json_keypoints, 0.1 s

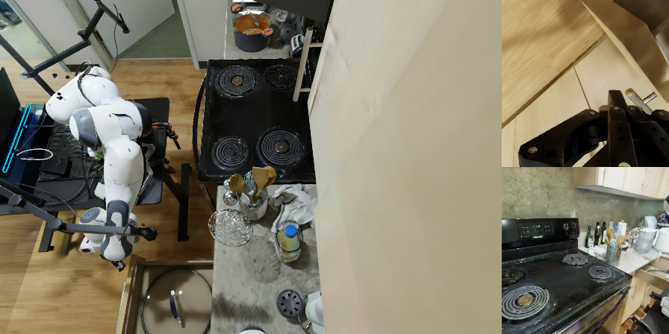R 18 -561 -92, -4 -41 -91, 69 -67 27, 0. Camera 572 -733 1117, 3 44 -90, 100 -9 -1
{"arm": {"points": [23.4, -511.7, 17.8, 11.5, -554.0, -94.3, 25.3, -567.4, -88.9]}}

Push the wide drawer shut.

{"arm": {"points": [20.2, -501.9, -21.3, 19.2, -545.1, -133.7, 31.1, -559.6, -126.5]}}
